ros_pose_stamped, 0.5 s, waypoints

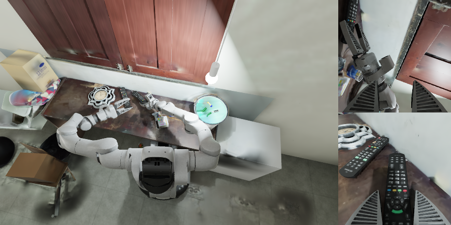R 669 185 34, 55 55 -63, 71 -71 0, 67. L 510 259 250, 55 -83 -8, 32 12 94, 68. Camera -200 -41 1403, 49 0 -87, 2 -100 1
right_pose: {position: {x: 0.6686, y: 0.1847, z: 0.0340}, orientation: {x: -0.835, y: -0.346, z: -0.395, w: 0.165}}
right_gripper: {position: 0.0671}
left_pose: {position: {x: 0.5098, y: 0.2595, z: 0.2496}, orientation: {x: 0.660, y: 0.325, z: 0.083, w: 0.672}}
left_gripper: {position: 0.0675}

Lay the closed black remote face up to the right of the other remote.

right_pose: {position: {x: 0.6490, y: 0.1675, z: 0.1012}, orientation: {x: -0.835, y: -0.346, z: -0.394, w: 0.167}}
right_gripper: {position: 0.0678}
left_pose: {position: {x: 0.5101, y: 0.2595, z: 0.2494}, orientation: {x: 0.659, y: 0.326, z: 0.082, w: 0.673}}
left_gripper: {position: 0.0685}
